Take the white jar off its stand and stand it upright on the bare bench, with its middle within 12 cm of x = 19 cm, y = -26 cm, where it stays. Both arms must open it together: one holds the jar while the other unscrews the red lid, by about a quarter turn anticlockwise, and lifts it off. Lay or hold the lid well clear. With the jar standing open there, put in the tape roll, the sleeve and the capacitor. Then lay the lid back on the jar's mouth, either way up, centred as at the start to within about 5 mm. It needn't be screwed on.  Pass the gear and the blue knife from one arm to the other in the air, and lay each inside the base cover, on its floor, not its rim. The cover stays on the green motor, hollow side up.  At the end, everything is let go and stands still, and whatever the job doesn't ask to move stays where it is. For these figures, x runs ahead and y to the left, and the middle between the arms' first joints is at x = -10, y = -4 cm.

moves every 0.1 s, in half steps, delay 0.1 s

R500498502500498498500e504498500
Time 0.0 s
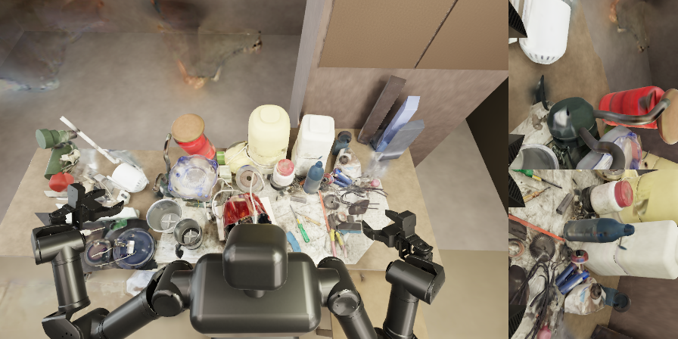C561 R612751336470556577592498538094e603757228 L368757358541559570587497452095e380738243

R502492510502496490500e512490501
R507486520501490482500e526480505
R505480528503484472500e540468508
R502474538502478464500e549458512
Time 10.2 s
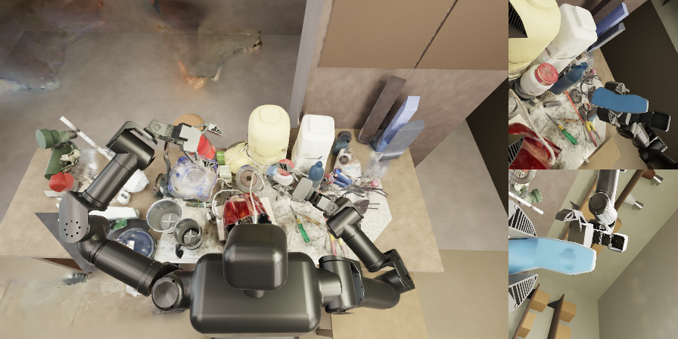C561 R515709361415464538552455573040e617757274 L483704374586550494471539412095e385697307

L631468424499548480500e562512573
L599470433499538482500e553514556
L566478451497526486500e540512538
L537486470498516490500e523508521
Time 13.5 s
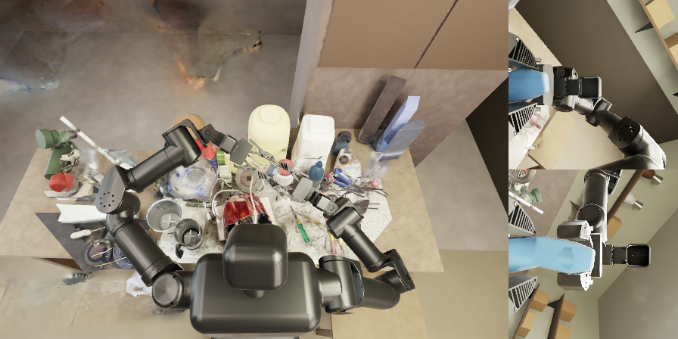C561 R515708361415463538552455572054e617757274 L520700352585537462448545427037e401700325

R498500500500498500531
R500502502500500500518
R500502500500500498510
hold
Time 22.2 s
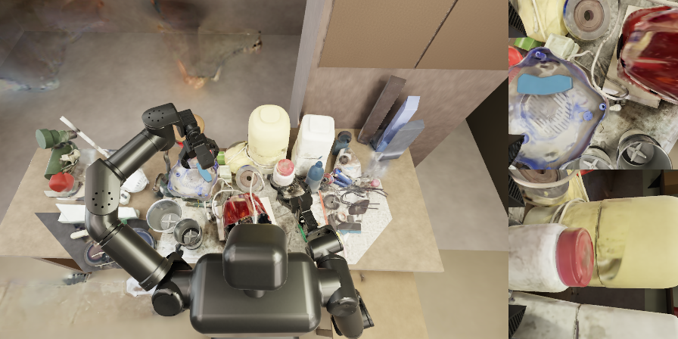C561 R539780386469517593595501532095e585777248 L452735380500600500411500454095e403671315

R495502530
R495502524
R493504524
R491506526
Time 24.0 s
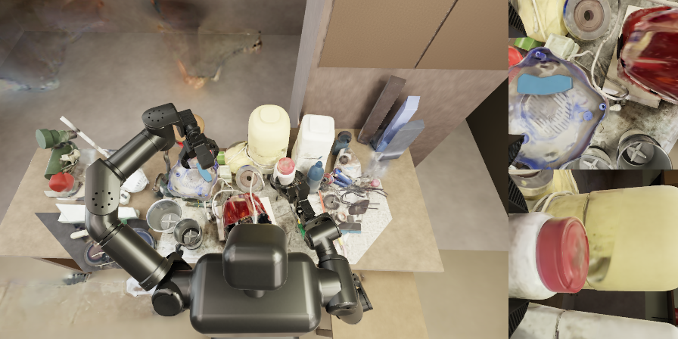C561 R537777395468518593595501532086e587778260 L452735380500600500411500454095e403671315

R504470492
R504468492
R504466494e514494505
R504468494e514496507
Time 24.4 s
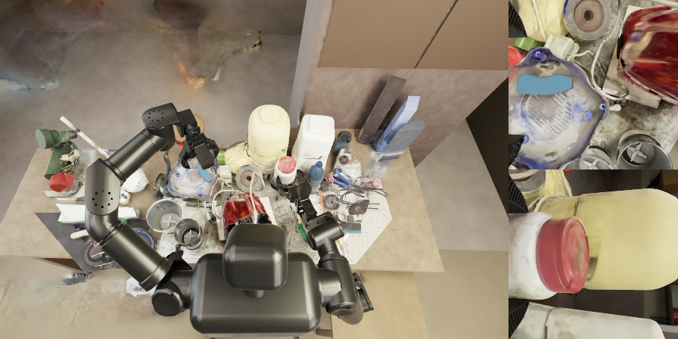C561 R538771394468518593595501532086e588778260 L452735380500600500411500454095e403671315

R502478498
R500490500
R500496500
R500496500
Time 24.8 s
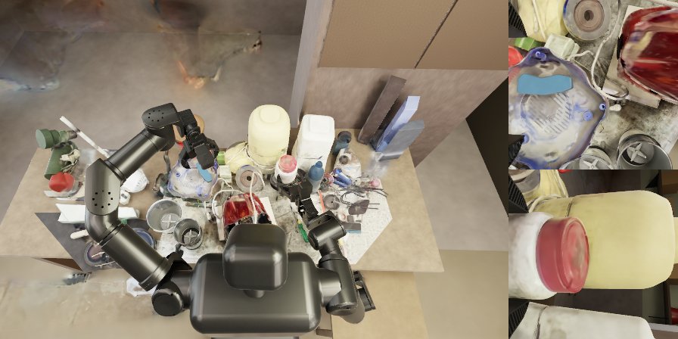C561 R538768393468518593595501532086e589777261 L452735380500600500411500454095e403671315

R500496500
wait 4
R500502498e502498498
R500508492500494502490e506496490
R495518482500488504490e507494476
R501530474498486504490e510492465
R500538464498482504490e514488455
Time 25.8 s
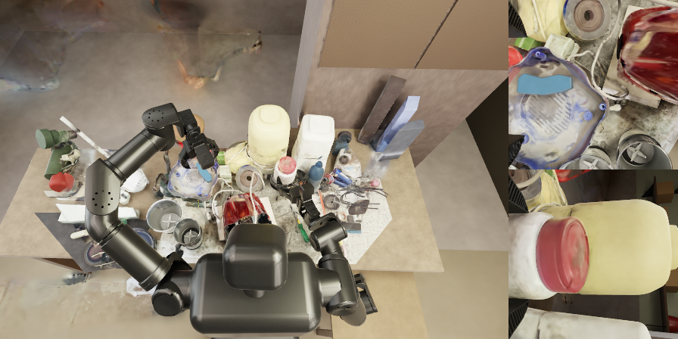C561 R537769391462516591592502538086e591776258 L452735380500600500411500454095e403671315

R502540452498476504490e516482447
R503544440498474504490e517478441
R507544430500472504490e519472439
R506546416500468502490e519468437
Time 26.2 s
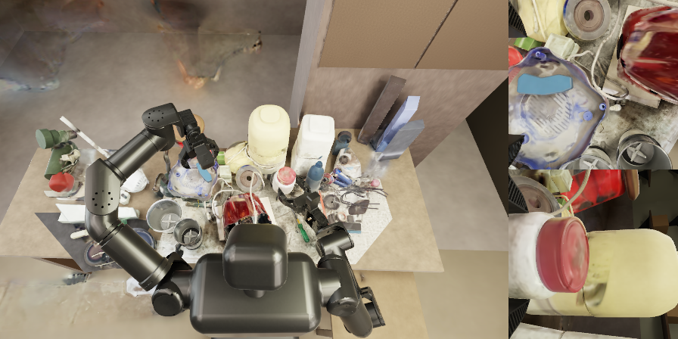C561 R536775380445513582583505555086e594773247 L452735380500600500411500454095e403671315

R509546403500466498490e519464437
R511542393500464496490e521460439
R513540385500464496490e521456443
R514538383500464494490e520456447
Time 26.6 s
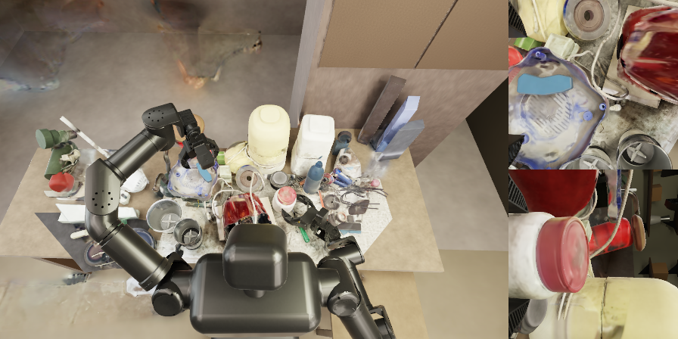C561 R536782359424511564565503576086e598765236 L452735380500600500411500454095e403671315

R514538383498466494490e516458453
R515532389498468494490e514460459
R515528399498472492490e512462467
R516524415498476492490e511468473
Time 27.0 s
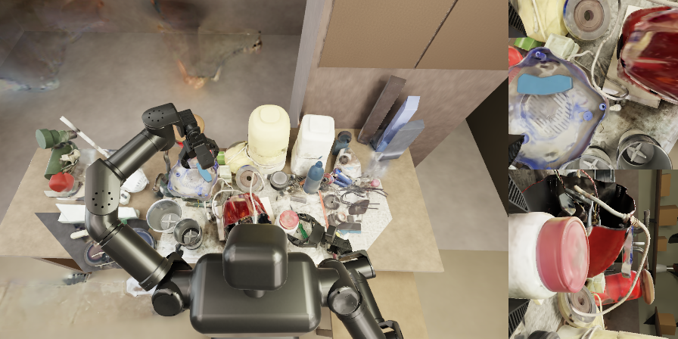C561 R538787335411514543543500590086e601758227 L452735380500600500411500454095e403671315

R513518435498482496490e509476482
R510512461498490498490e506486490
R505506484e502492494
R504504496
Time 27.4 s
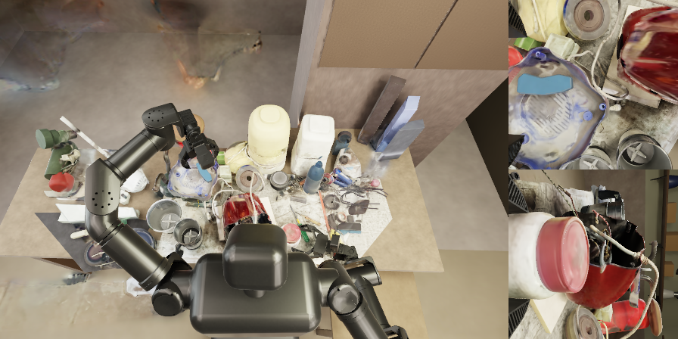C561 R540789324407517532533500594086e603753224 L452735380500600500411500454095e403671315

R502504498
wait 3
R500506498
R500508498
R500510500
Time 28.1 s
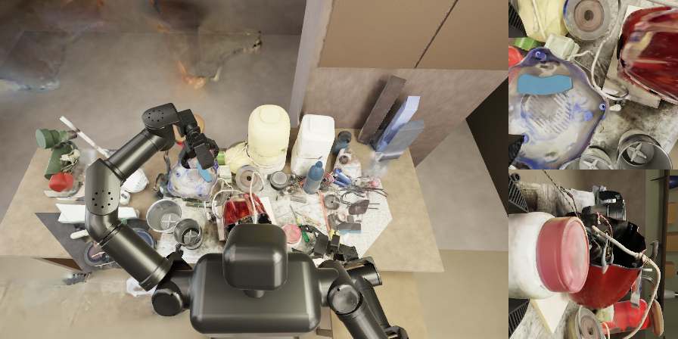C561 R540790324407517532533500594086e603753224 L452735380500600500411500454095e403671315

R500508502
R498506500
R498506500
R500506500
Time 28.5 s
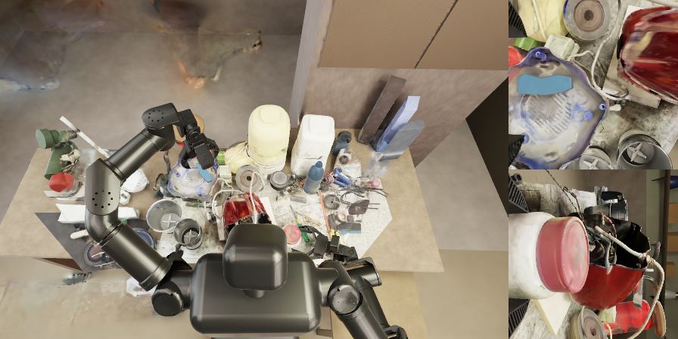C561 R540792324407517532533500595086e603754224 L452735380500600500411500454095e403671315

R500506502
R498506502
R498506500
R500506500
